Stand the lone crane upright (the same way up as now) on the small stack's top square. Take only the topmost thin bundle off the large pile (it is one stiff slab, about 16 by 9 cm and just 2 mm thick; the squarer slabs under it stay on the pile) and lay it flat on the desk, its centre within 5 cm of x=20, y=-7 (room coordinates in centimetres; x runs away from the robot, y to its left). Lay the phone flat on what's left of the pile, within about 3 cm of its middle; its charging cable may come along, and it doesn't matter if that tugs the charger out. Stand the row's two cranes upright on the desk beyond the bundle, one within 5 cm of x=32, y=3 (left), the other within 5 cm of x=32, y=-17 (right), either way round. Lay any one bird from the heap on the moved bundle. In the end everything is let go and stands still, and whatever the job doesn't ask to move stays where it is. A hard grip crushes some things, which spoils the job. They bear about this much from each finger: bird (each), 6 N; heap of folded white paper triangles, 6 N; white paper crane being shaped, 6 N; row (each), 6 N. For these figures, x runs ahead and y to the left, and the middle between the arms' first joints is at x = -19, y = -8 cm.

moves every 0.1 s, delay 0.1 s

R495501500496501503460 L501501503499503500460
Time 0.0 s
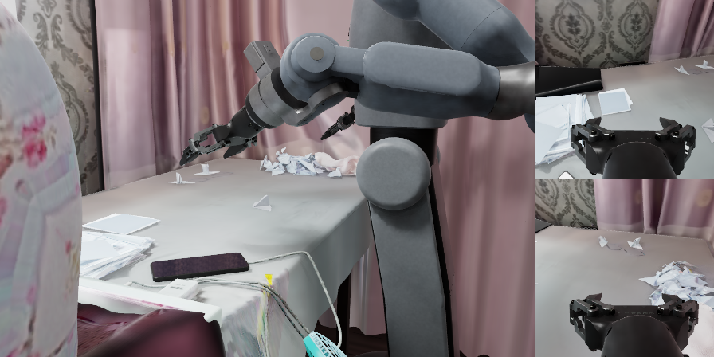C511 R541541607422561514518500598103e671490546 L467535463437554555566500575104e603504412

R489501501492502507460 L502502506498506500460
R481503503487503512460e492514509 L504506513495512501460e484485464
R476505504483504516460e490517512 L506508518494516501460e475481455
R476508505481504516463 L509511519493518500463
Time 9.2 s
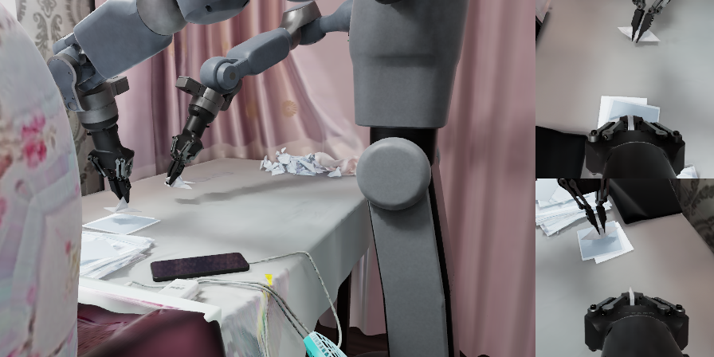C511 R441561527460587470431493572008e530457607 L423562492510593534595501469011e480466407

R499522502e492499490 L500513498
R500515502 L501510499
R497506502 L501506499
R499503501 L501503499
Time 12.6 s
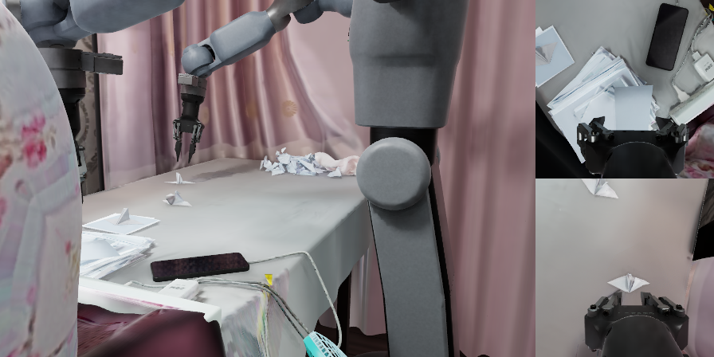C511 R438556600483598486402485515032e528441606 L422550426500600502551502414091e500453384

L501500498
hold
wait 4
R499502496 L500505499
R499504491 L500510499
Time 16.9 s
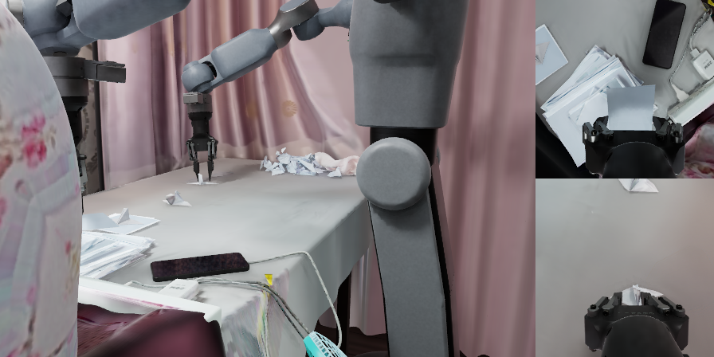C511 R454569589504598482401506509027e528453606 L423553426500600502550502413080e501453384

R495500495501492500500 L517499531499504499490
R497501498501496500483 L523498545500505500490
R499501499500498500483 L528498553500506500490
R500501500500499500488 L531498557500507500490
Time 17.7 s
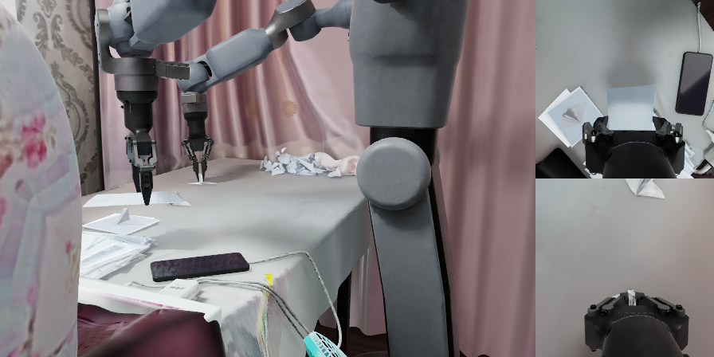C511 R452569588505598483400506502012e526454604 L444551466500600502538502408080e493456391

R500489501e504498506 L532501557500507500490
R500477503 L533503556499507500490e474515529
R500468506 L533504555499507499490e473516534
R497471507 L534505556500507499490
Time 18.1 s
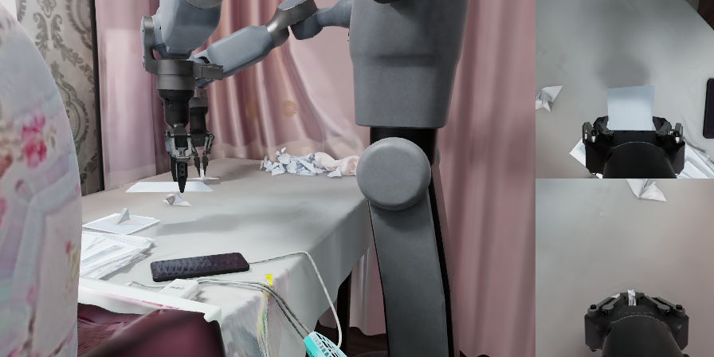C511 R453562590506598484400506502012e528451606 L457552489500600501529501404080e483460403

R498480505 L532506555500506500490
R500491502 L533508554500506499490
R499495500 L532509554499506499490
R499498498 L530510553499506500490e477502556
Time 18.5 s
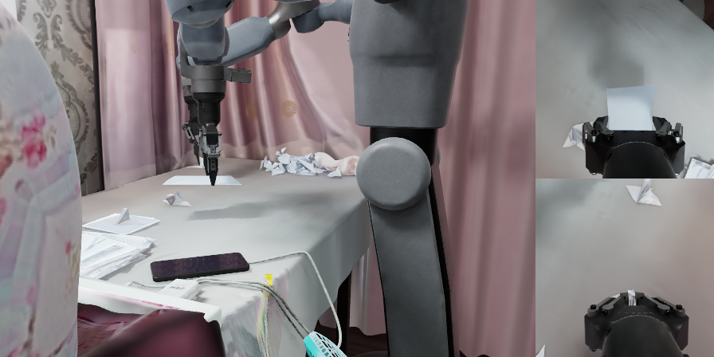C511 R453557592506599484400506502012e529448607 L470553513500600502521502402080e473465422

R499498499 L531510554500506500490e480498559
R499498499 L527508553499506500490
R499498499 L527509554499505500490
L522519543499504500490
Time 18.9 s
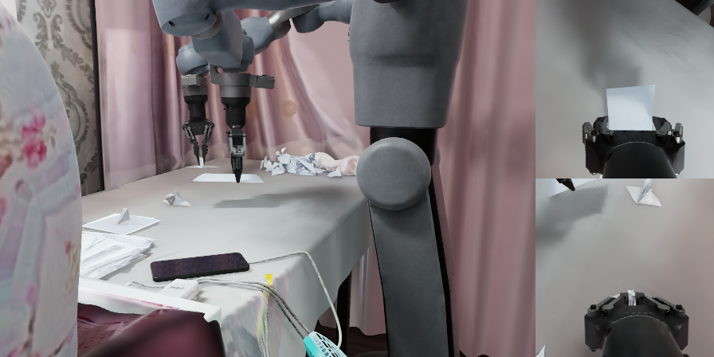C511 R453557591506598484400506502012e529448607 L483557536501600502513502401080e467467444

L518530531e498503542
L509532514e499498526
L500526504
L497519499
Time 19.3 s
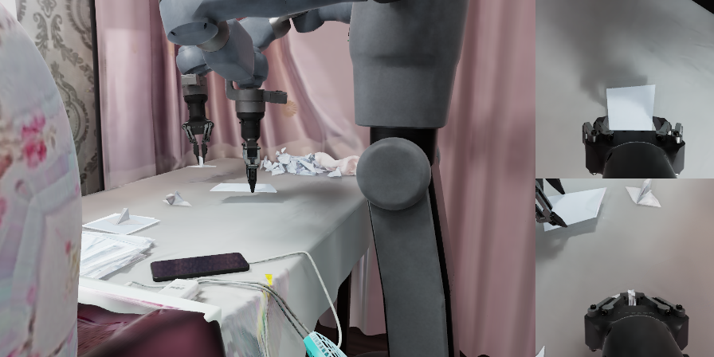C511 R452557591506598483400506502012e529448607 L488567544501600502511501401080e466469458

L501515499
L501509499e499495504
L501504499e498493503
hold
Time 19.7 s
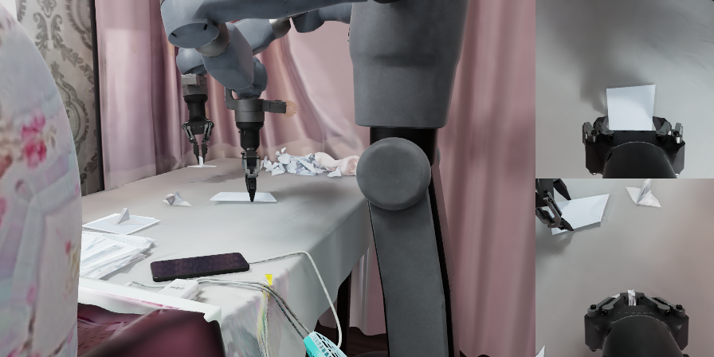C511 R452557591506598483400506502012e529448607 L489571544502600501511501401080e466469459

hold
hold
hold
R503500497500502500500 L499500500500501500517
R506499494 L499500500500501500517
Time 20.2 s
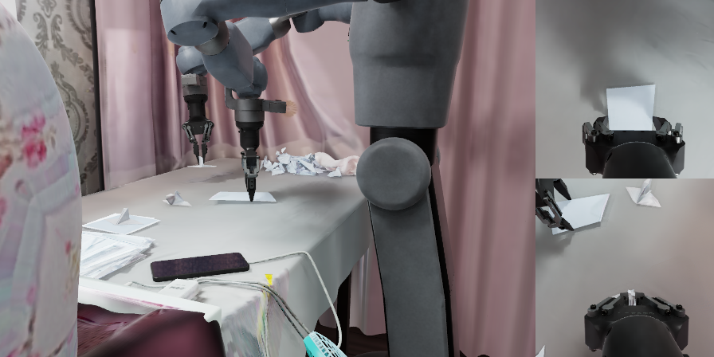C511 R453556591505598483400506503012e530447608 L488571544501600501510501401082e466468459

R512497486500505500500 L499499500500500500513
R517495479500508500500 Le498489503
R526498470500511500500 L500493500e497484503
R532502464500513500500 L499488500
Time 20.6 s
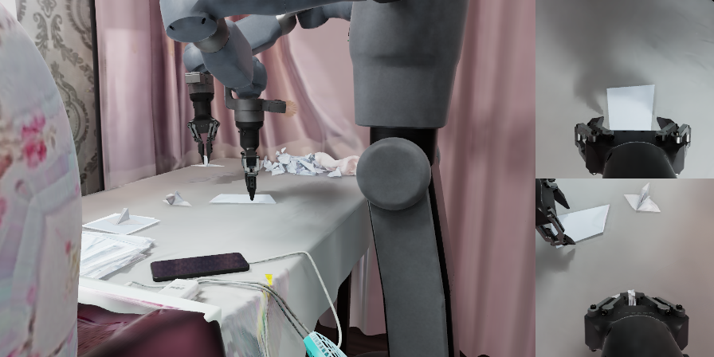C511 R459555584502599483401505516012e534445612 L488570544501600501511501401096e465465460

R526516471499507499500 L500475500
R516528482 L501465498
R508529494 L497464480501499502494
R505524498 L496470459500499504494e498468462
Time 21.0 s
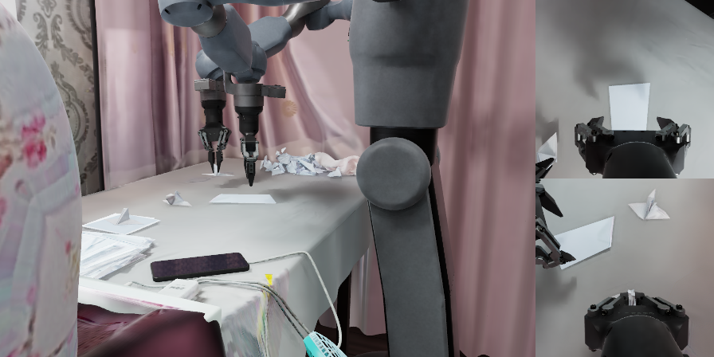C511 R466563576502598482403506522012e538446616 L487558541500600502512502401094e465458454

R500516501 L497483442499499504500e501470452
R500513502 L498492439499499505500
R500508502 L498498434498498505500
R501505501 L500498437499498505500
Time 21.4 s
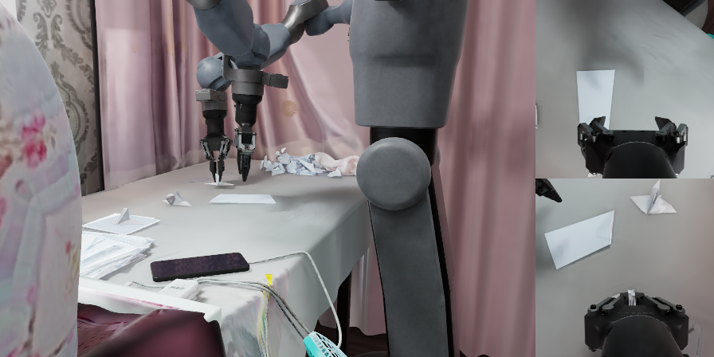C511 R466567576502598482403506522012e537449615 L484554516492600499515500401090e467449434

R500503501 L499499437499497505500
R500503501 L500500436499498504500
R501502501 L499501437499498504500
R501502501 L499501436499497504500
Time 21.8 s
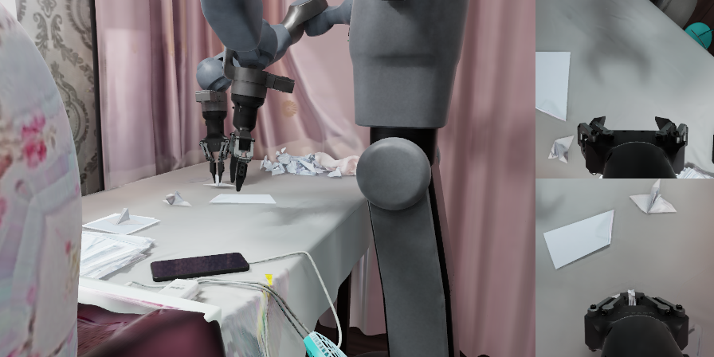C511 R466567576502598482403506522012e537449615 L480554490484599497520501402090e478446409

L500502438499497504500
L499503437499497505500
L499505438499497505500
L500506438499497504500
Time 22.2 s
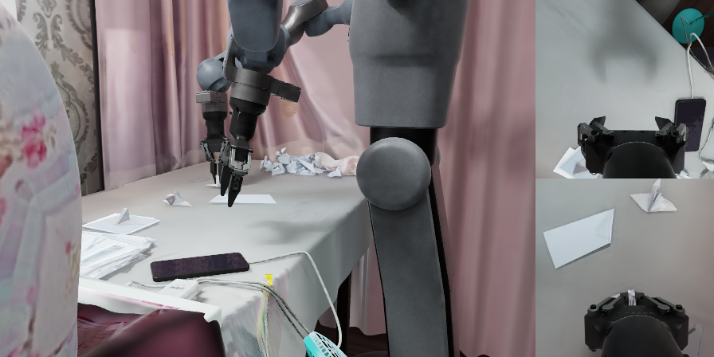C511 R466568576502598482403506522012e537450615 L478555466477597495524501403090e498447387

L499507440499497504500
L498507441499496504500
L499507450499497503500
L499506456499497503500e547488491
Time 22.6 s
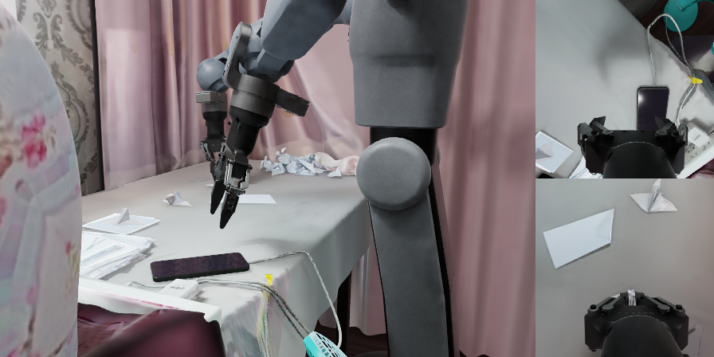C511 R466568576502598482403506522012e537450615 L476558440470595492528501404090e531450370

L499504471e525484496
L502504479
L500502491
L501501496
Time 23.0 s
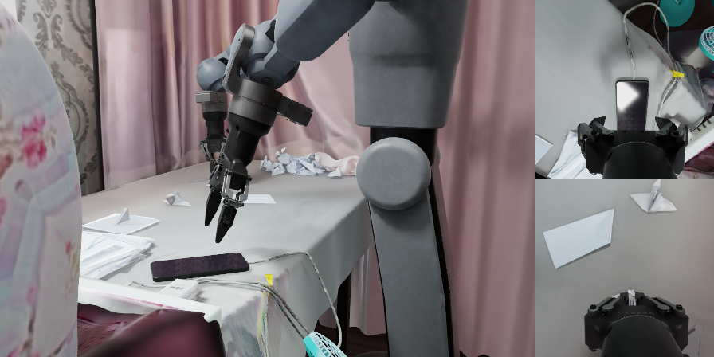C511 R466568576502598482403506522012e537450615 L475559431468594491530501405090e541447368

hold
hold
R500500500500501500516 L500504499
R500499500500501500516 L499508499
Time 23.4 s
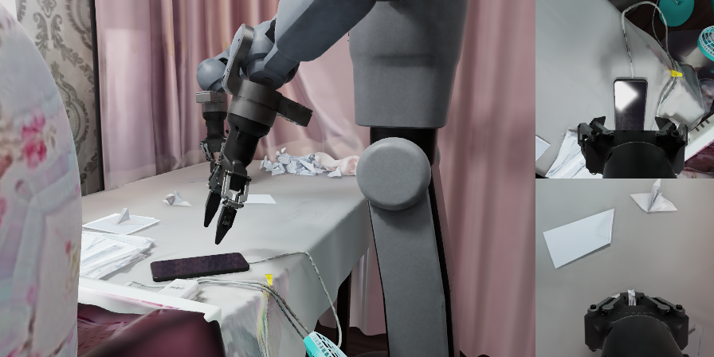C511 R466568576502598482403506522013e537450615 L475559431468594491529501404090e541447368

R500498499500500500512 L497516497
R500498499 L495522496
R500493500 L495521495
R500487500 L496518495
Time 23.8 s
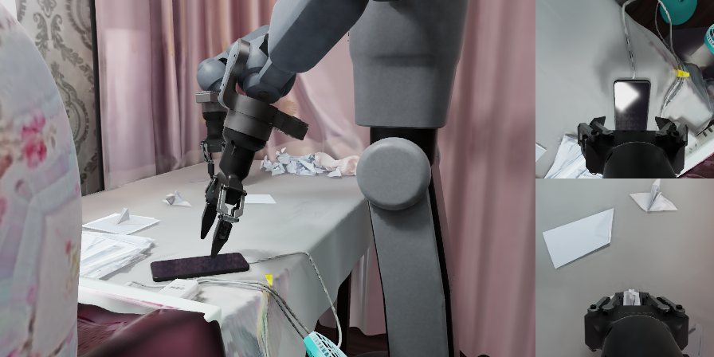C511 R466567576502598483403506522027e537448615 L472566431468594492529502404090e535448369

R499474501 L497514496
R499464500 L498511497
R508461516501504501540 L499506498500500500468
R519465531502508500540 L501503499500500500468
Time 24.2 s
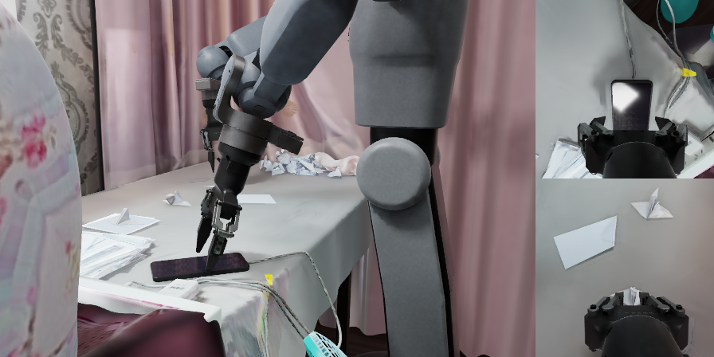C511 R467557577502599483403506524032e540444617 L471570430468594492529501404086e531448370

R530478545504512500534 L502502499500500500477
R533488548505513500515 L502501499500500500489
R537496549504513499505 L502501499500500500489
R535497550505513500500 L502501499500500499489e496497501
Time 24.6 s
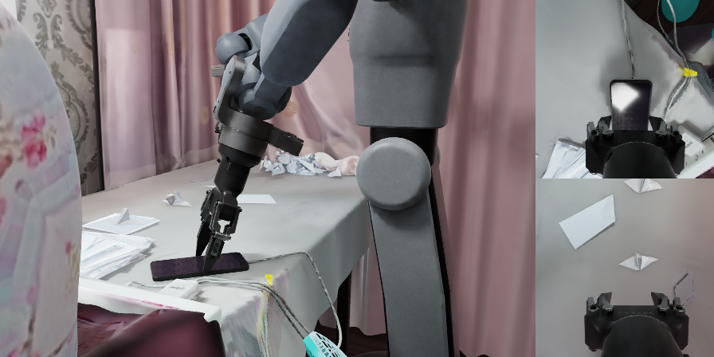C511 R479550596500599489409505540071e555437627 L471570430467594492529502404070e531448370

R535499551505514500500 L502498499e500497500
R535500550505514500500 L501494499
R534503550505514500500 L500483500
R533505549504513500500 L497473502
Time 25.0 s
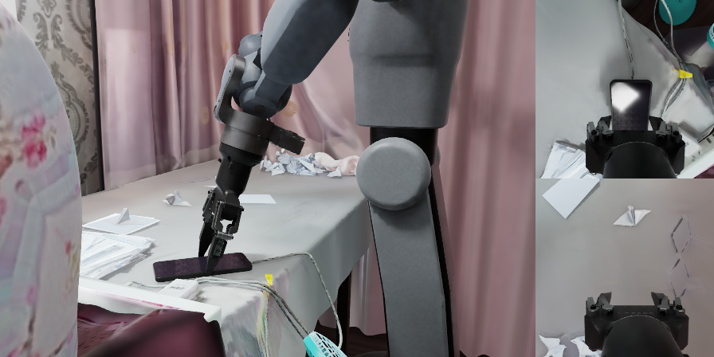C511 R495550619499600497420501560071e574436634 L472568429470595491529500404070e534447370

R528505541504511500500 L496469503
R522504534503510500500 L496469504
R514502521502506500500 L496476504
R509502515502504500500 L496484503e505495500
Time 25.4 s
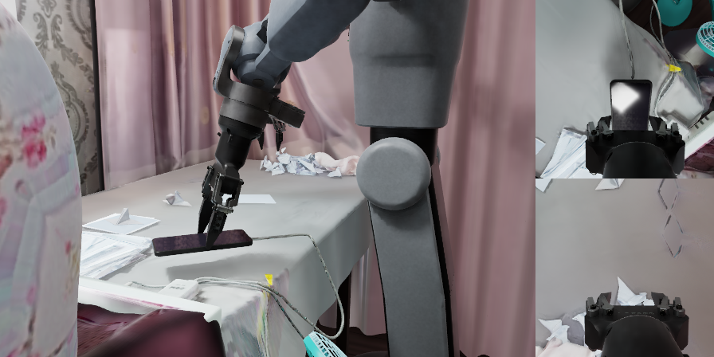C511 R505553633499600501429498570071e584436636 L472558429469595491529501404070e541446368

R503500507e500493499 L498492502e500495500
R501499503e498492499 L499496501
R499498501 L499498501
R498498500 L498498501
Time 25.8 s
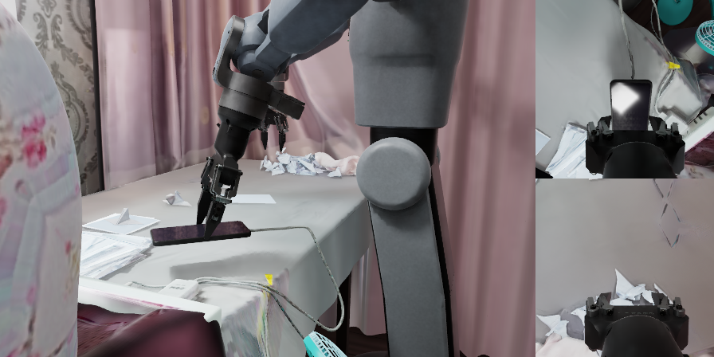C511 R506553635499600503430498571071e585435636 L472556429469595492529501404070e542446368

R499499499 L498498501
R499499499 L498498501
hold
hold
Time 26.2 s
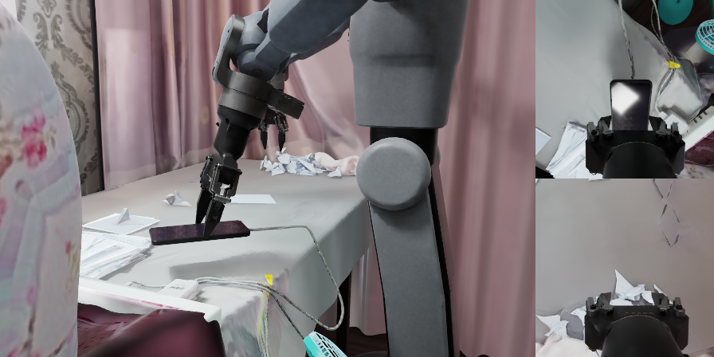C511 R506553635499600503430497571071e585435636 L471556429468595492529501404070e542446368

hold
R500505500 L497499501
R500511499 L494498501
R502524499 L484496501
R501532500 L476494501
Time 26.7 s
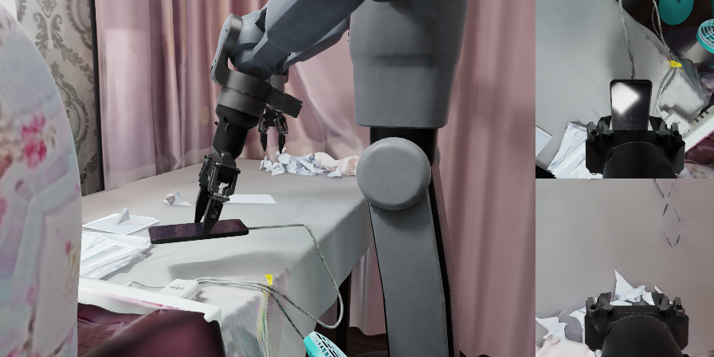C511 R506557634498600503430497571071e583436636 L470555431469595492529501404070e539446369

R503534500e485508498 L464490502
R502530500e484506498 L459489502
R502521502 L450487503
R502515502 L447488503
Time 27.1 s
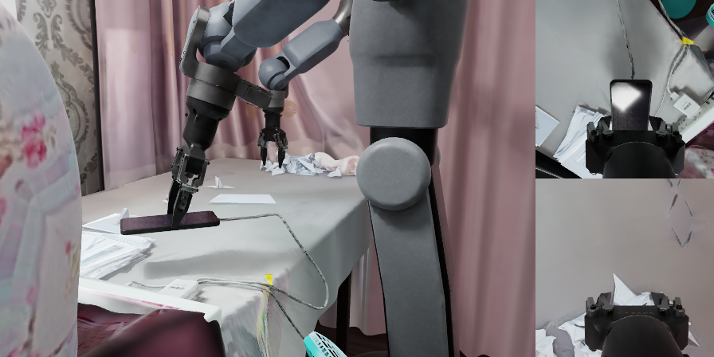C511 R506568634499600503430497571071e579439635 L455552433470595492529501404070e529448371

R501508502500500500486 L444490503
R500504501500500500486 L444492502
R500502501500500500490e491492497 L445495501
Re490489497 L443497502
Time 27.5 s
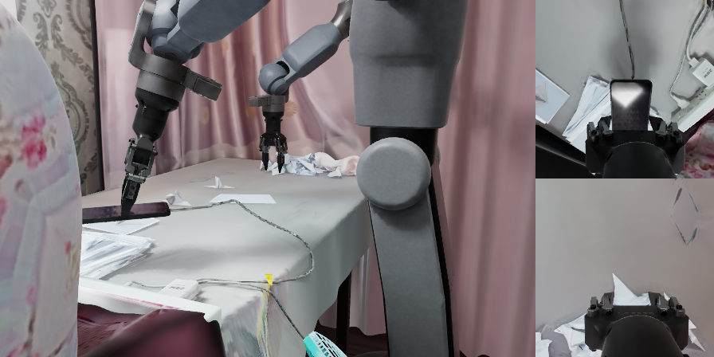C511 R506570634498600502430497571060e577440635 L434549436469595492528501404070e514449376

L448503502
L450507501
R497499498 L467517498e479511514
R494497494e488491495 L483525496e487514509
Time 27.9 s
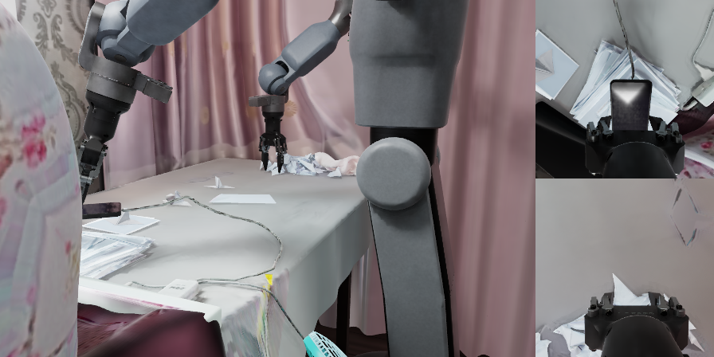C511 R506570634498600502429497571060e575437634 L417551438468594493528502404070e502450383

R488490489e484485494 L497526495
R485483488 L498519497
R485474488 L498512498
R488470488 L499510498
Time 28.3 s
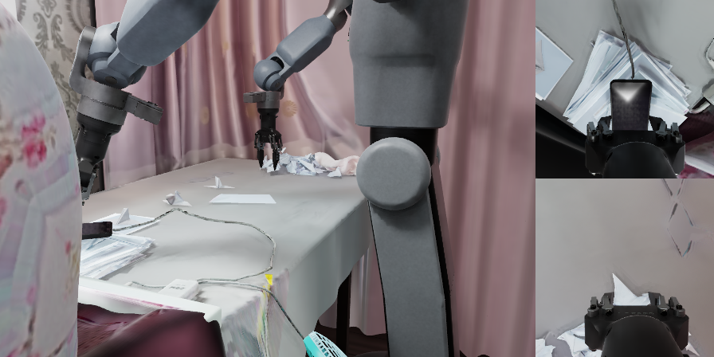C511 R502566630499600503430497571060e571433633 L415560438468595492529502404070e499453385

R490474492e493477493 L499505498
R494482495e492478492 L499501498
R499491500 L499500498
R500496501 L499500498
